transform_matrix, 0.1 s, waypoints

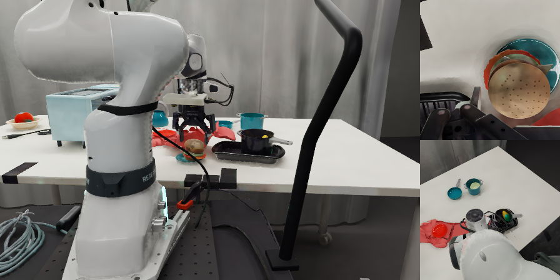R 437 -141 60, -1 0 -100, 42 91 -1, 88. Camera -485 -121 338, 96 -8 -28, -8 -100 0
matrix: -0.907 0.421 -0.006 0.437 0.421 0.907 -0.003 -0.141 0.004 -0.006 -1.000 0.060; gripper: 0.088

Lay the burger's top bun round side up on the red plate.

matrix: -0.907 0.421 0.000 0.437 0.421 0.907 -0.005 -0.141 -0.002 -0.005 -1.000 0.060
